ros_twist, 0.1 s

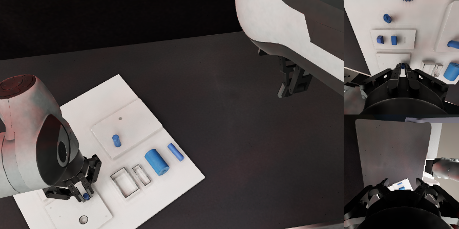R 339 -252 316, 2 -1 -100, -100 -3 -2, 85. L 296 137 42, -21 -10 -97, 42 -91 1, 11. Camera 1 -6 797, 51 -10 -85, -20 -98 0

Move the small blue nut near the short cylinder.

right_twist: {linear: {x: 0.000, y: 0.000, z: 0.000}, angular: {x: 0.00, y: 0.00, z: 0.00}}
right_gripper: {position: 0.085}
left_twist: {linear: {x: 0.017, y: -0.008, z: 0.006}, angular: {x: -0.04, y: 0.00, z: -0.01}}
left_gripper: {position: 0.026}
